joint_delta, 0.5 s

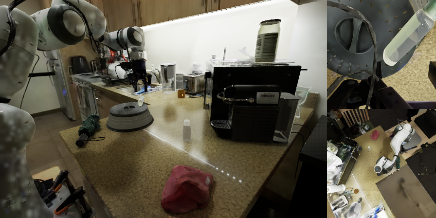R joints 33 34 -11 -69 -2 87 122, 602 241 164, -20 -24 -95, 97 -15 -16, 59. Camera 90 -526 379, 62 70 -34, 74 -67 -4

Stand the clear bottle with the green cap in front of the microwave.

R511650454724551374846499
